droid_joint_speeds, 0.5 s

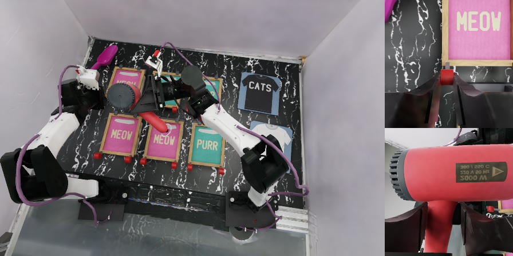R joints 39 111 84 35 -64 73, 264 130 317, -24 97 5, 42 15 -89, 54. L joints 12 92 53 -4 12 11, 402 360 79, 73 -5 -68, -7 -100 0, 20. Camera 38 -43 856, 30 0 -95, 4 -100 1

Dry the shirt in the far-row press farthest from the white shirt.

[-0.04, -0.05, -0.07, 0.05, -0.03, 0.04, 0.60, 0.01, 0.03, -0.05, 0.06, 0.01, 0.00, 0.45]
